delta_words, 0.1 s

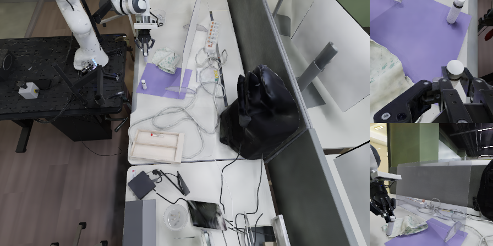R -252 1024 1020, 0 77 -64, -98 -13 -16, 22. Camera 1150, 0 89 45, 100 0 0

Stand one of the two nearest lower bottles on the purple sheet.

R right 2 up 5 near 41 tipnear 4 cw 2 tipright 5 close 22
